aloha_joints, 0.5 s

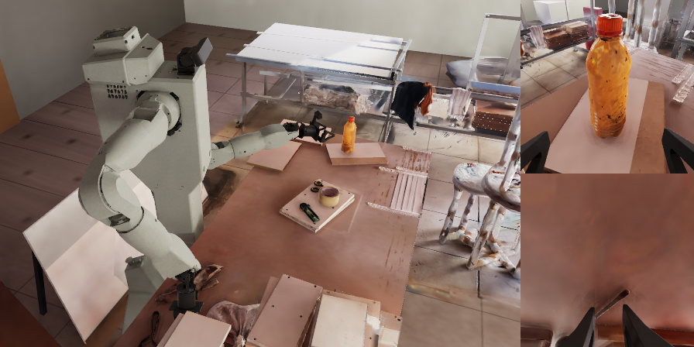R joints 3 -99 64 115 10 -39 28, 187 -604 19, 3 -43 -90, 100 6 0, 22. L joints 6 4 26 -91 2 20 0, 640 558 161, 87 44 -21, 45 -89 0, 89. Camera 550 -1527 1307, -10 82 -56, 99 12 0
[0.100, 0.077, 0.452, -1.587, 0.029, 0.351, 0.002, 0.99, 0.046, -1.734, 1.116, 2.003, 0.175, -0.674, 0.485, 0.24]

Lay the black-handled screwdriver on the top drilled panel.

[0.100, 0.077, 0.452, -1.587, 0.029, 0.351, 0.002, 1.00, 0.049, -1.719, 1.114, 1.993, 0.183, -0.678, 0.488, 0.25]
